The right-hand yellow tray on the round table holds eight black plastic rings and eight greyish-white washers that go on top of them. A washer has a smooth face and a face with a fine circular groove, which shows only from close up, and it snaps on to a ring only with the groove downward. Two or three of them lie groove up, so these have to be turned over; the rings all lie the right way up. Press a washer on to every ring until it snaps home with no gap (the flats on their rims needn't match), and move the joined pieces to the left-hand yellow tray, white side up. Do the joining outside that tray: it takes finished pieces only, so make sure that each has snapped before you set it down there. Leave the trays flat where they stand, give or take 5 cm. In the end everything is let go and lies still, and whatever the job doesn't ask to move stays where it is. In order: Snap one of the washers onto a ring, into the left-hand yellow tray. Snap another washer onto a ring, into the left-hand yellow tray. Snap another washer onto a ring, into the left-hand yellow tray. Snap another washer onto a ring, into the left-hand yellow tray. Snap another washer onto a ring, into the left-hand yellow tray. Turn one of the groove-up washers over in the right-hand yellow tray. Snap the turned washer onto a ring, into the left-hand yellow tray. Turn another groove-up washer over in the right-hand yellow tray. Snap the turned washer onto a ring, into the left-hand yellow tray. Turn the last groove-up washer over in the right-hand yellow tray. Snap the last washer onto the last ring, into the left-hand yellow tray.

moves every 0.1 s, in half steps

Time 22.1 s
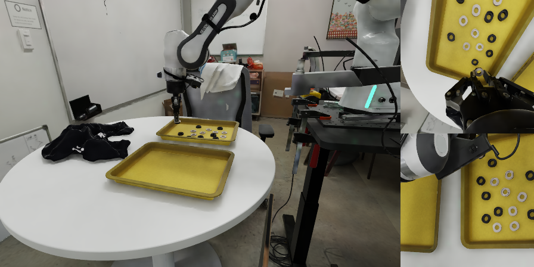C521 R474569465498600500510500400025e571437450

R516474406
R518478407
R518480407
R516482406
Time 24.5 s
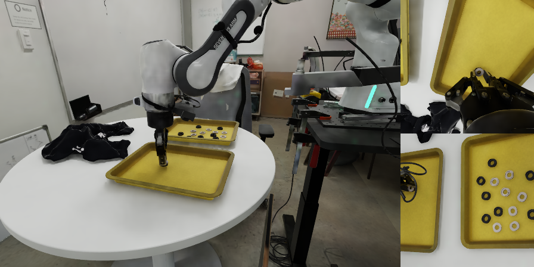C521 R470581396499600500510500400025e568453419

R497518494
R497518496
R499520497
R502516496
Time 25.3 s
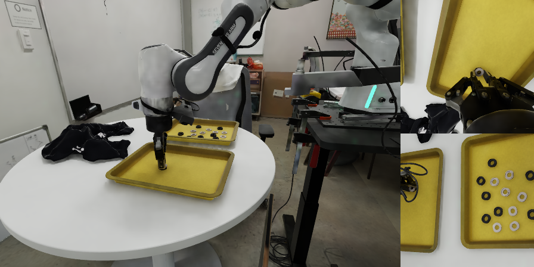C521 R469584396499600500510500400025e568457419

R504510497
R504510497
R504510497
R504510497
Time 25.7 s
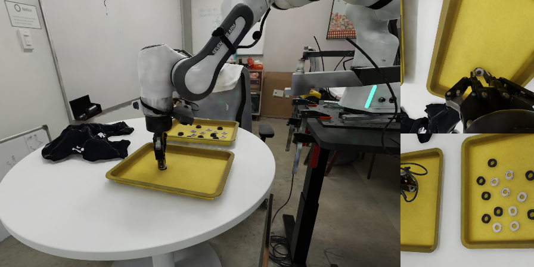C521 R469584396499600500510500400025e568457419

R503508499499500497514
R503506499501500498513
R503504499501500498513
R503500499501500498506
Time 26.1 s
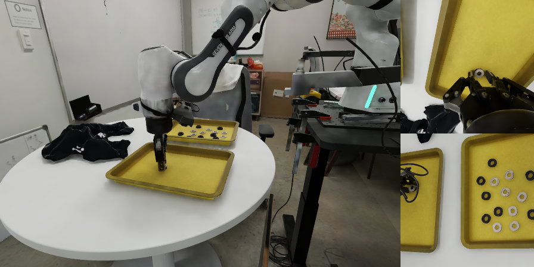C521 R469585395500600500510500400039e568458419

R504476502500502500500
R505454507500504500500
R526428532498506499500
R550404556499508497500
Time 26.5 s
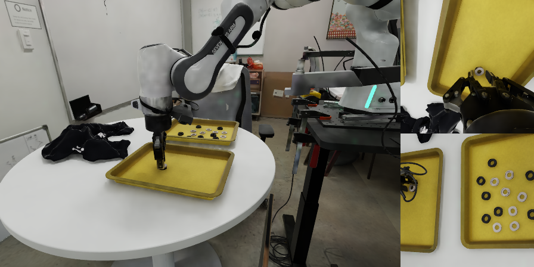C521 R469582397499600501508501400038e568455419

R572406573499508497500
R585414579498508499500
R595428580496506498500
R584448556
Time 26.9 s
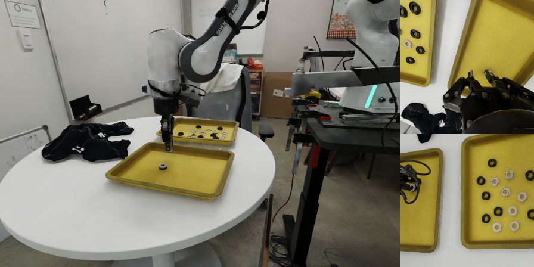C521 R475573408500600502503502400038e570441423

R584458556496502500500
R584462559
R589462568495502502500
R574464553
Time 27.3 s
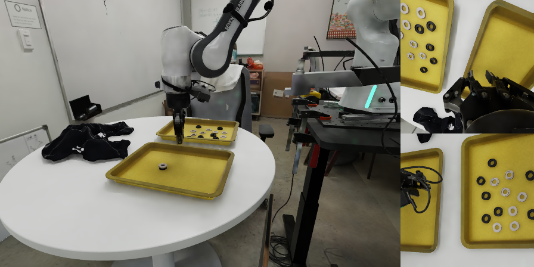C521 R484572416501600502501502400038e573432426

R575464556
R576466557495502502500
R583468565
R569470550
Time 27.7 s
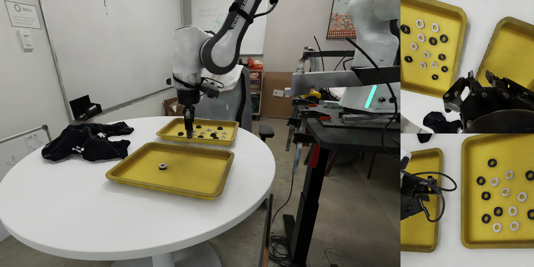C521 R491571425502600503499503400038e575426430

R570472551494502503500
R573474555494502503500
R580476563494502503500
R565476548495502504500
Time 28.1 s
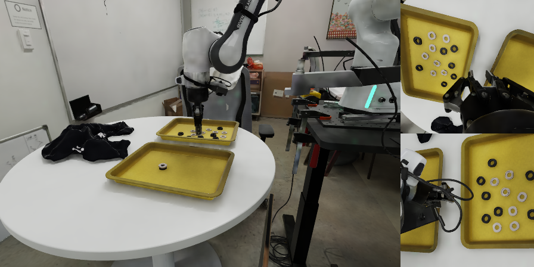C521 R498571433502600502497502400038e577422433

R566478551495502504500
R568480552495502504500
R576484561495502504500
R562482549495502504500
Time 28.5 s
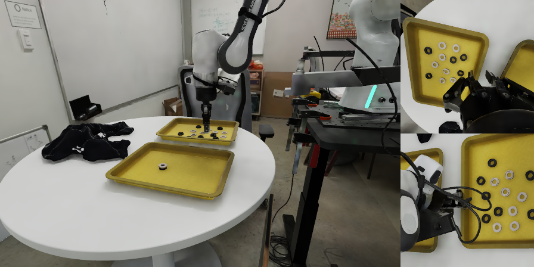C521 R507572443502600502495502400038e579419437

R563486552495500504500
R563490552495500504500
R567496554494500506500
R556492543494500506500
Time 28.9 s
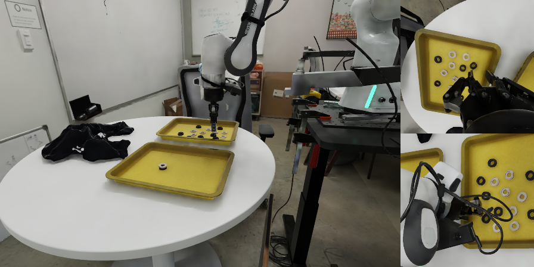C521 R513574450503600502494502400038e579418441

R551496536494500506500
R543496525495500504500
R537498520495498504500
R533498515494498506500
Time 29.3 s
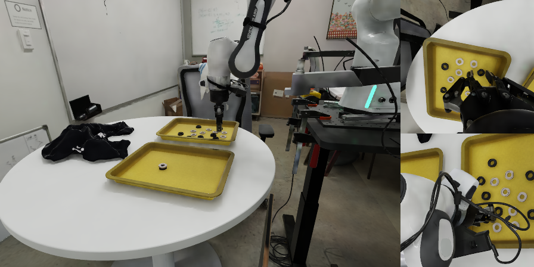C521 R520577457503600502493502400038e580418445

R527498512494498506500
R522498510494498506500
R517502507497498505500
R512504502497498505500
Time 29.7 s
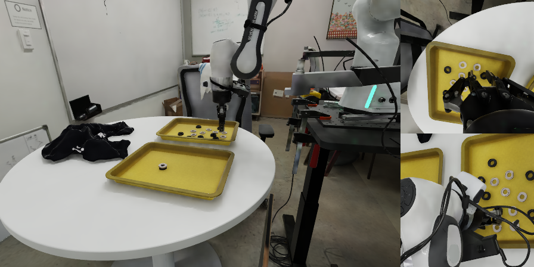C521 R522578459503600501493502400038e580418447

R512508499497498505500
R511510501497498505500
R508508502497498505500
R506502501496498507500
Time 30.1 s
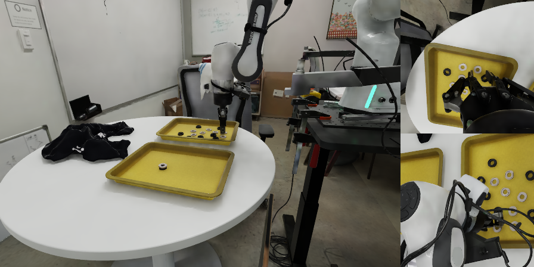C521 R523580460503600502493502400038e579419447

R504496500496498507500
R503494499496498507500
R504492497497498505500
R504492497497498505500
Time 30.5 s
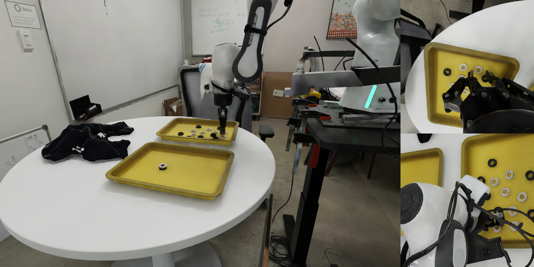C521 R523581460502600501494501400038e579420448

R504492497
R505492498
R505490498
R503490499
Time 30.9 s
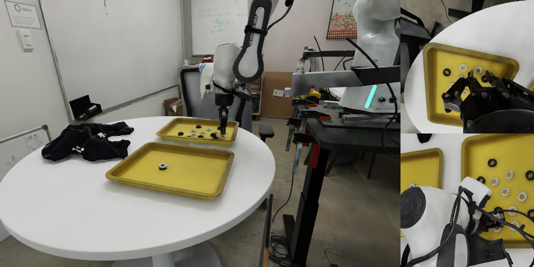C521 R523581460500600500494500400038e579420448

R503490499
R501492498
R501494498
hold
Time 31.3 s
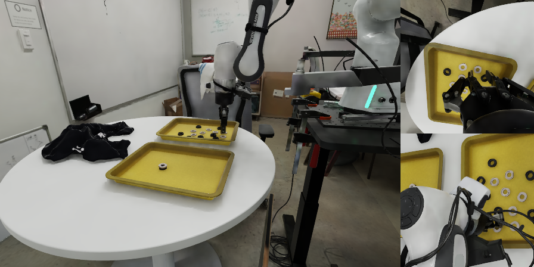C521 R524580460500600500494500400038e579419448

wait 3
R497512501500498500500
R496520503
R496522503500496500500
R496528503500494500500
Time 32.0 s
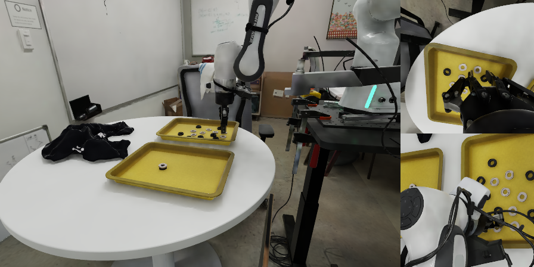C521 R524580460500600500495500400038e579419448

R496534503500492500500
R494532503500494500500
R493532505499494502500
R491532504499492502500
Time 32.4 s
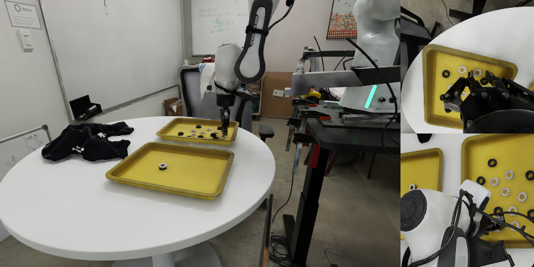C521 R525582459501600500498500400038e579420449

R489532503499494502500
R488530505
R486528504
R484526505
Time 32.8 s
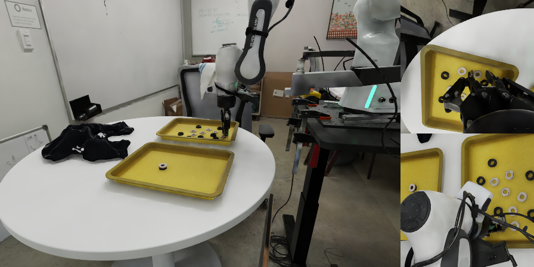C521 R526583459502600499499499400038e578421449

R484524505
R484524505
R484522505
R484522505
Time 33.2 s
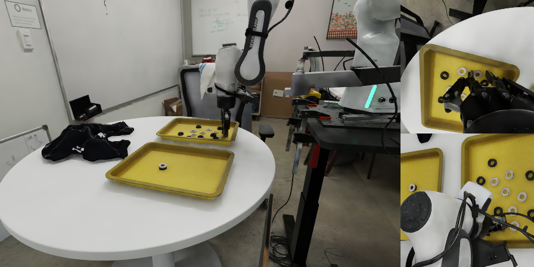C521 R526584459501600499499499400038e578421450

R486520506
R491514504
R494508503
R497504501
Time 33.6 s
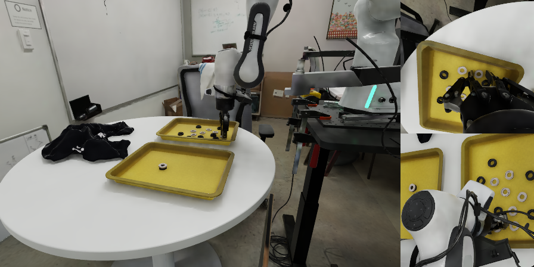C521 R525586460501600499500499400038e577423450

R497504501
R497504501
R497504501502500501462
R497502501502500501462
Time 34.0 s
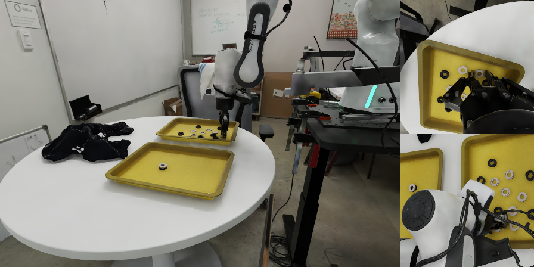C521 R524585461500600500500500400030e577423450

R498504499500500500465
R499504488500500500475
R499492486500500500478
R499478486500500500478
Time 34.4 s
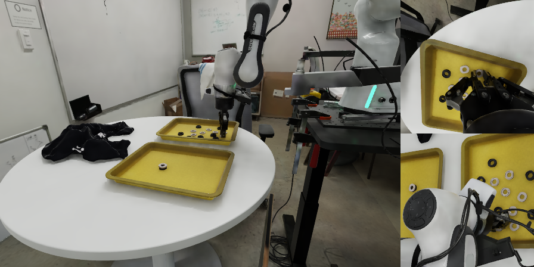C521 R524585461500600500500500400023e577423450

R487450477501500498478
R477424474
R474428468
R480440469
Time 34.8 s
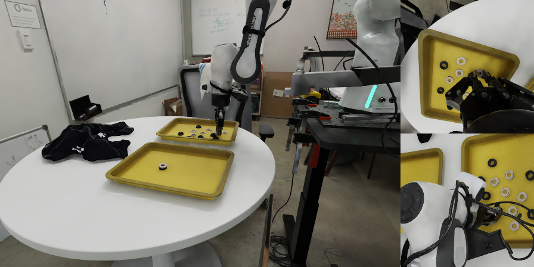C521 R519581458498600500502500400023e578421449

R489460474501502494490
R497474480501504494490
R501482485501504494490
R504484488502504492490
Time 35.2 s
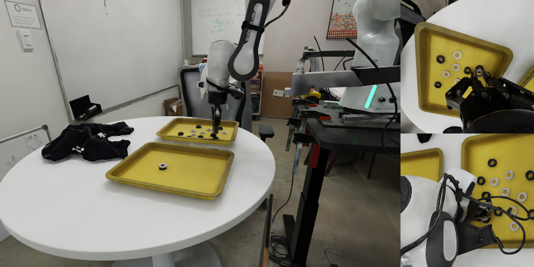C521 R515578455497600499502499400023e578420447

R507490490502504492490
R507498490502504492490
R508504493501504494490
R509504496501504494490
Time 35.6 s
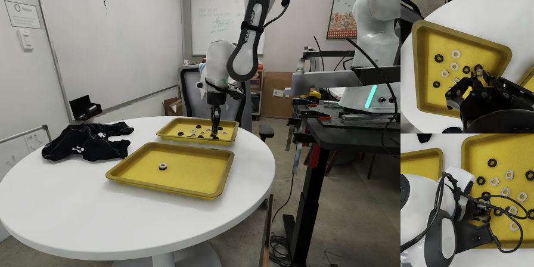C521 R514579454498600499502499400023e578421447

R509500496501504494490
R509496496501504494490
R509492496501504494490
R511490497501504494490
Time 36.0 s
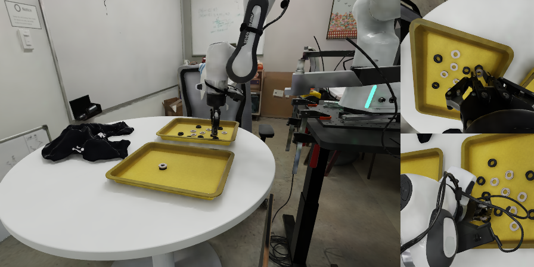C521 R514580454498600499502499400023e577422447

R511490497501504494490
R511488497
R508488498
R505488498
